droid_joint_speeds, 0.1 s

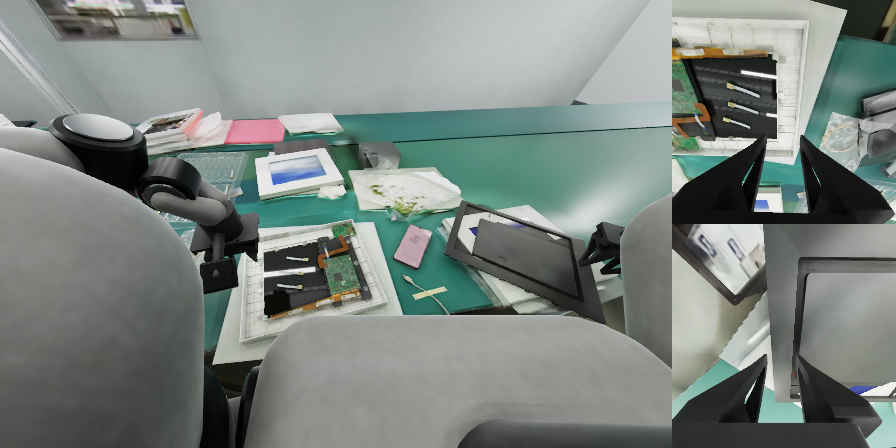R joints -40 105 -47 -94 -55 -64 -20, 300 -524 63, 2 0 -100, 55 84 1, 35. L joints -71 102 -70 -137 -28 -46 -62, 288 245 109, 3 0 -100, -25 97 0, 40. Torso joints 428. Base. Camera 62 60 447, 69 0 -72, 0 -100 0

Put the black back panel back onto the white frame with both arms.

[0.00, 0.00, 0.00, 0.00, 0.00, 0.00, 0.00, 0.61, 0.01, 0.00, 0.00, 0.00, -0.02, 0.00, 0.01, 0.55, 0.000, 0.000, 0.000, 0.00]
